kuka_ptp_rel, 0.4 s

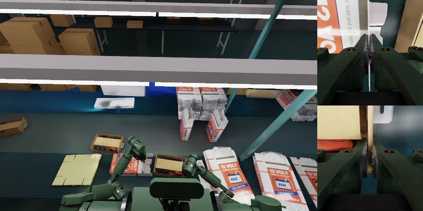R joints 124 -98 37 90 24 -115 -111, 327 -174 56, 0 0 -100, -13 -99 0, 5. L joints -110 -108 125 -98 -7 119 -43, 414 170 112, 0 -17 -99, 0 -99 17, 2. Camera -75 57 1292, 69 0 -72, 1 -100 1

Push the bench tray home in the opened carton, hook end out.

R: PTP_REL {A1 -0.46, A2 0.05, A3 -0.15, A4 0.76, A5 -0.23, A6 -0.29, A7 0.31}
R: GRIP(0.0)
L: PTP_REL {A1 0.89, A2 0.20, A3 0.37, A4 -0.49, A5 0.31, A6 -0.33, A7 0.00}
L: GRIP(0.0)
